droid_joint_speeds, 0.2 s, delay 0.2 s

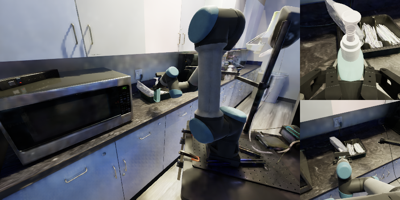R joints -232 -78 134 -196 -89 -1, 355 458 178, 58 49 -65, 64 -77 0, 40. Camera -595 225 519, 87 27 -41, 30 -95 0

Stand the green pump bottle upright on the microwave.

[0.01, -0.04, -0.01, 0.06, 0.00, 0.00, 0.99]
